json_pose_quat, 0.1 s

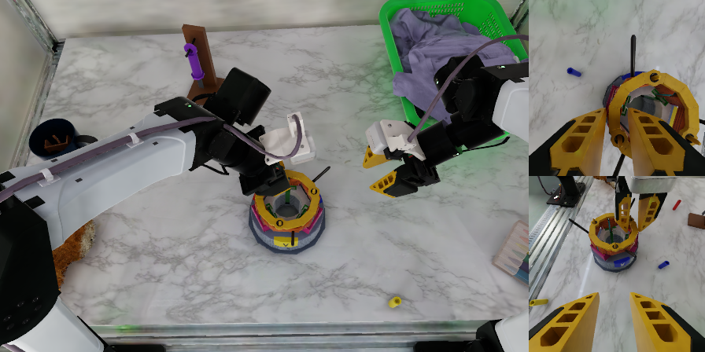R 281 -146 126, -11 73 -67, 99 15 1, 36. L 301 4 95, 9 -52 -85, -97 -22 3, 25. Camera -4 8 696, 45 4 -89, -1 -100 -5
{"right": {"position": [0.281, -0.146, 0.126], "rotation": [0.306, -0.594, -0.695, -0.267], "gripper": 0.036}, "left": {"position": [0.301, 0.004, 0.095], "rotation": [0.181, 0.755, -0.596, 0.204], "gripper": 0.025}}

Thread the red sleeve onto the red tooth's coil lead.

{"right": {"rotation": [0.306, -0.594, -0.695, -0.266]}, "left": {"position": [0.304, 0.002, 0.101], "rotation": [0.177, 0.754, -0.595, 0.214], "gripper": 0.026}}
